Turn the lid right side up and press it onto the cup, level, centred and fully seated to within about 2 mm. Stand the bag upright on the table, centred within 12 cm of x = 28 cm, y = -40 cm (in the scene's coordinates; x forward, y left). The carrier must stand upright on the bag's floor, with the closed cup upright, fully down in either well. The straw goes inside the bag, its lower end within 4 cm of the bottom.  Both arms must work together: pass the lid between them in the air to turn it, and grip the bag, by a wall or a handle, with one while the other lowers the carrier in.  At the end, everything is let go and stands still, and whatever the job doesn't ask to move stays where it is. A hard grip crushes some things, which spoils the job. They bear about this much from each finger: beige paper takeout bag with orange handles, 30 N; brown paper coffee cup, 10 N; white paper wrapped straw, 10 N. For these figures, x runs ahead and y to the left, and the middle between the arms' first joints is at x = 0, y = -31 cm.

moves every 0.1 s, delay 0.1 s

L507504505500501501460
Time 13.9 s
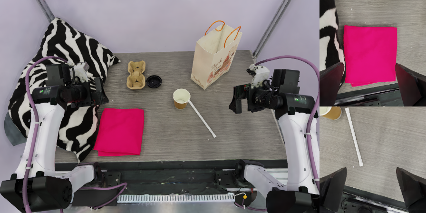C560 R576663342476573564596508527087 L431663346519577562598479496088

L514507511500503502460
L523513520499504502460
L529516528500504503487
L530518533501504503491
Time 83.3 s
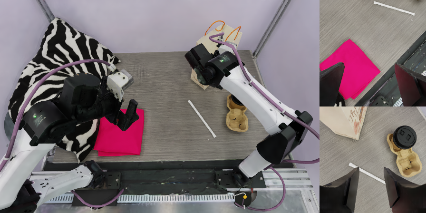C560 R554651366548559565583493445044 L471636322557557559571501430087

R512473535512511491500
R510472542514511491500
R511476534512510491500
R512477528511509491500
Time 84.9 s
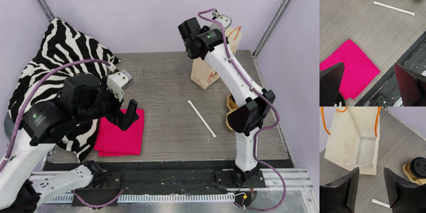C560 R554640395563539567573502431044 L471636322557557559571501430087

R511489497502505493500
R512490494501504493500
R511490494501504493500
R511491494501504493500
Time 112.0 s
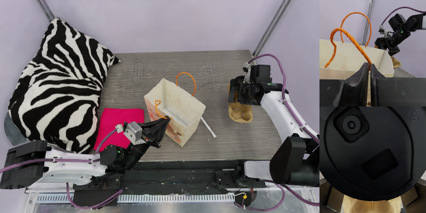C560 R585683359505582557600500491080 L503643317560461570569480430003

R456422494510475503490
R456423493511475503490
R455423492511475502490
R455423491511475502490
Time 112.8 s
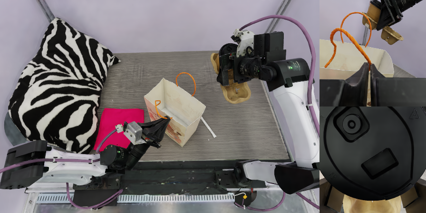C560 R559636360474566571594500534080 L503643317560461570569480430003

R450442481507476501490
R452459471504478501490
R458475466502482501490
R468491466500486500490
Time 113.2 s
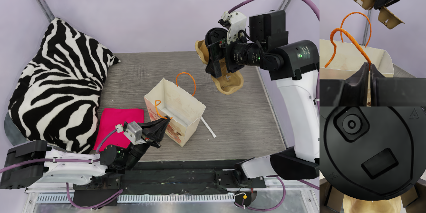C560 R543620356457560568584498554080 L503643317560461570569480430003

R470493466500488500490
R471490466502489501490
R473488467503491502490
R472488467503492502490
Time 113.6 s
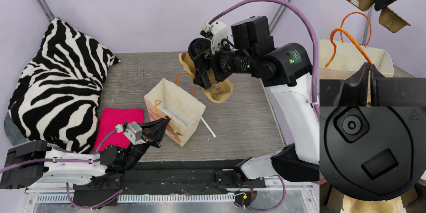C560 R530621346448562558574499567080 L503643317560461570569480430003

R472489469502493502490
R474492474502495502490
R472498483500497501490
R469503492500499500490
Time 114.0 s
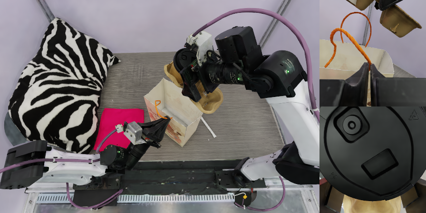C560 R520620335442562552566498575080 L503643317560461570569480430003

R473504499
R472511508499502499490
R474512515499503500490
R479507515
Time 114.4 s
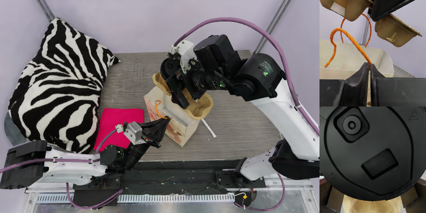C560 R511626333444567548564498577080 L503643317560461570569480430003

R482511516500502501490
R487511515501501501490
R489511515501501501490
R491506513
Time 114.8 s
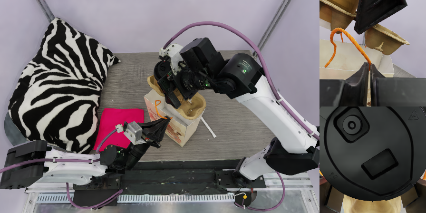C560 R507632336447571547565498576080 L503643317560462570569480430003

R492504513502501502490
R494502512503500503490
R495503512503500503490
R497503512503500503490
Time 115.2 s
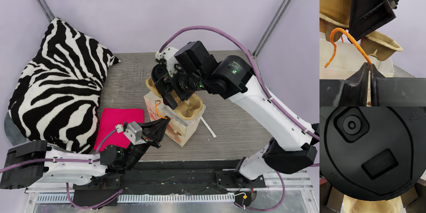C560 R506637337448572546565498576080 L503643317560462570569480430003

R498499512503500504490
R498494511503500504490
R499493510504500505490
R498494509504499505490
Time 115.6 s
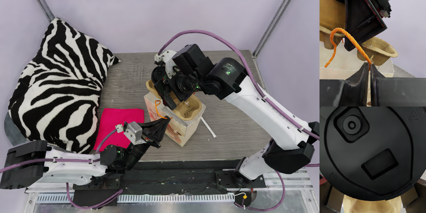C560 R506640339450574545566498575080 L503643317560462570569480430003

R499495509503499504490
R499490507504499505490
R499486506504499505490
R498486506504498505490
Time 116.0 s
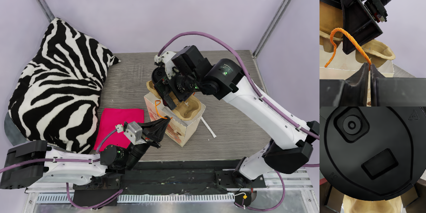C560 R506642340451574545566498575080 L503643317560462570569480430003

R499486505504498505490
R499486505504498505490
R499487504504499504490
R499488502503499504490
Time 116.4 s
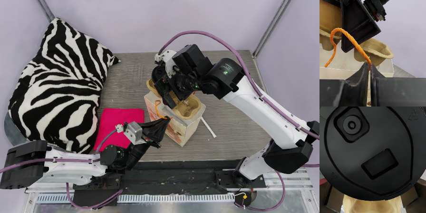C560 R506642341450573546566498575080 L503643317560462570569480430003

R500490500503499503490
R500492500
R500495500
hold
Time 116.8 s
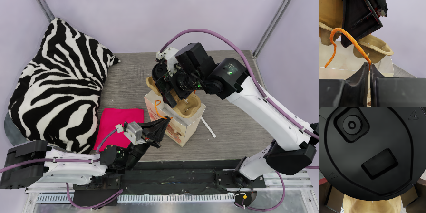C560 R506639341447570548565498576080 L503643317560462570569480430003

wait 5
R499504501
R499507501
R498513502498500499490
R498519503
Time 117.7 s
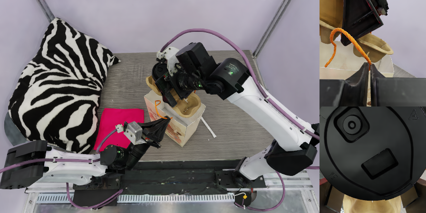C560 R505639341446569548565498576080 L503644317560462570569480430003

R499526502497500497490
R500529503497500497490
R502528501498500498490
R503527501498500498490
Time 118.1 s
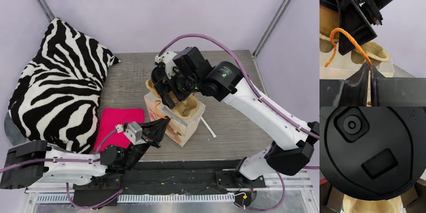C560 R505645342448572547565498576080 L503644317560462570569480430003

R505526500
R505524499499499499490
R508528498498499497490
R508527498497499497490
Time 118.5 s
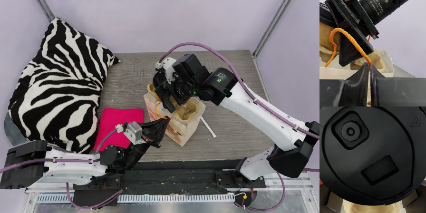C560 R506652342450573546566498576080 L503644317560462571569480431003

R508527499498500497490
R508528499498500498490
R507532498498500498490
R506538498497500497490
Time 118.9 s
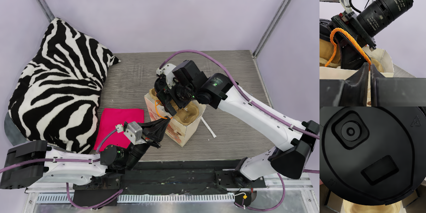C560 R507660342451575544565498576080 L503644317560462570569480430003

R506543498496500496490
R507551496494500494490
R509559494492501492490
R506555494492500492490
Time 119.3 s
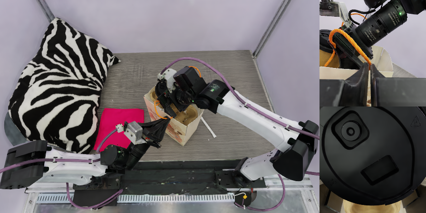C560 R508668343450575544565498576080 L503644317560462571569480431003

R502545495494499494490
R501541495494499494490 L499498500
R502535495495499495490 L499498500
R502532495496499495490 L499498500
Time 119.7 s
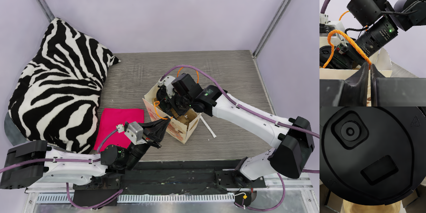C560 R508678343454578542566498575080 L503644317560463570569481431003

R502531494495499495490 L499498499
R503530493495499495490 L499498499
R503527492495500495490 L499498500
R504527491495499495490 L499498500
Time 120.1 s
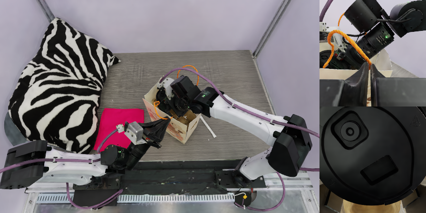C560 R508681344455578542566497575080 L503644317560463570569481430003

R504527491494500495490 L499498500
R505529492494500495490
R505528491494500495490 L499498500
R505525491494499495490
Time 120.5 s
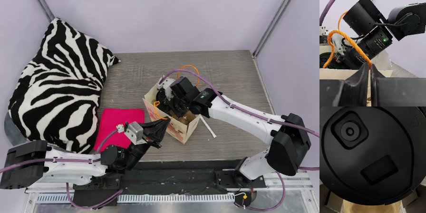C560 R508683344455579542566497575080 L503644317560463570569481430003

R505522490494499495490
R505521490494499495490
R504521489494499496490
R504521489494499496490
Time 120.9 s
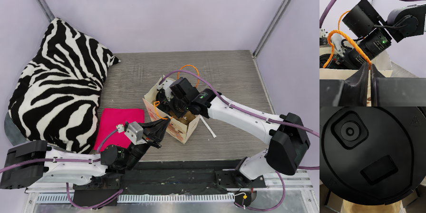C560 R508684344455579542566497575080 L503644317560463570569481430003

R505519490494500496490
R505517491495500496490
R505517490495500496490
R505516490495500496490
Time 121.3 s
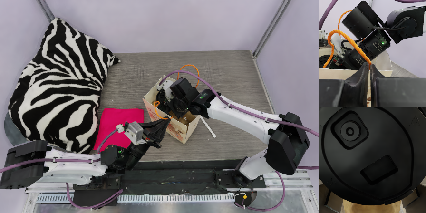C560 R508685345455579542566497575080 L503644317560463570569481430003

R505516490495500496490
R505515490495500496490
R506516492495498495490
R507518494494497495490
R508519496494495495490
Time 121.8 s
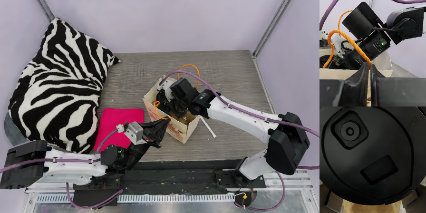C560 R508686345455579542566497575080 L503644317560463570569481431003

R508518498495494495490
R507510498496494497490
R507507501498495498490
R508507503498496497490
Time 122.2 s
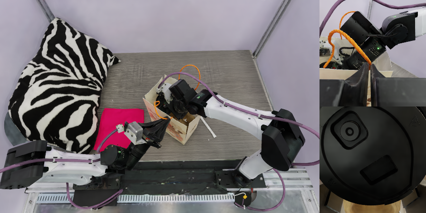C560 R508691344456582536562499579080 L503644317560462570569481431003

R508506504499497497490
R507507503499498497490
R507506503
R506505503
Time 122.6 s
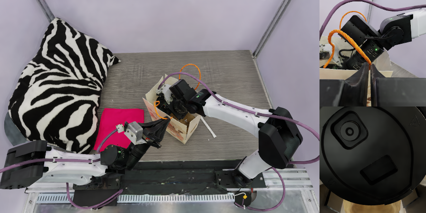C560 R509693344456583533559500580080 L503644317560462571569481431003

R506507503500500497490
R505508505
R504507505
R504507505501500498490 L499499498
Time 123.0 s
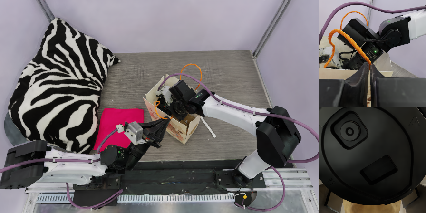C560 R510695343457585531559500581080 L503644317560463571569481431003

R504508505 L498499497
R504508505 L497499496
R504509505500501498490 L497499496
R503508505 L496499496
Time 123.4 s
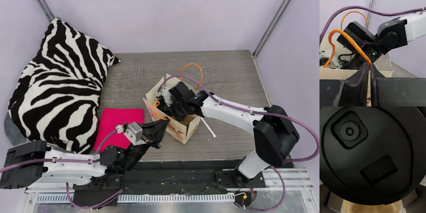C560 R510698343458585531559500581080 L503644316560463571569480431003

R503507506501501498490 L497499496
R503507506 L496499496
R502508506501501498490 L496499495
R502507506 L496499496
